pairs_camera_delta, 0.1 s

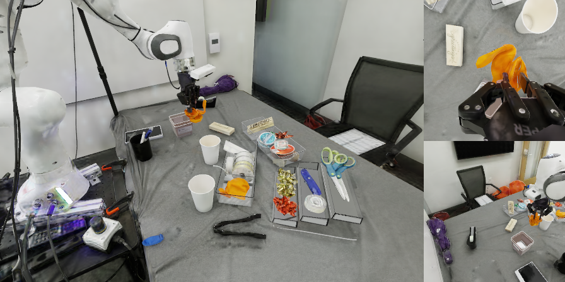R -90 -146 973, 11 87 49, -51 47 -72, 28. Camera 623, -6 -82 -57

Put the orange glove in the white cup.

position x=+39 y=+28 z=-72 rotation rx=-3.2 ry=+9.7 rz=+5.9 grip=-28
